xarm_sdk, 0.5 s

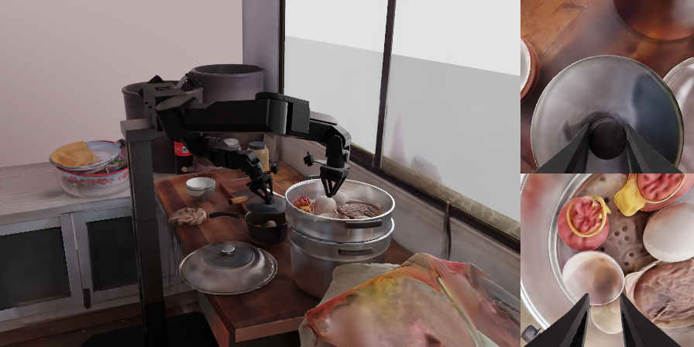R 411 -467 337, -12 -2 -99, 76 64 -11, 30. L 364 -69 176, 35 -41 -84, -76 -65 0, 34. Camera -326 -1710 923, 35 87 -34, 93 -37 0
right.set_servo_cartesian([411.4, -467.0, 337.1, -173.7, -3.6, 129.4])
right.set_gripper_position(254)
left.set_servo_cartesian([363.8, -69.4, 175.6, -179.9, -33.0, -49.7])
left.set_gripper_position(292)

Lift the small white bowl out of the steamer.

right.set_servo_cartesian([414.2, -474.3, 332.6, -172.5, -4.4, 132.1])
right.set_gripper_position(250)
left.set_servo_cartesian([361.9, -74.2, 151.9, -180.1, -32.0, -50.0])
left.set_gripper_position(254)
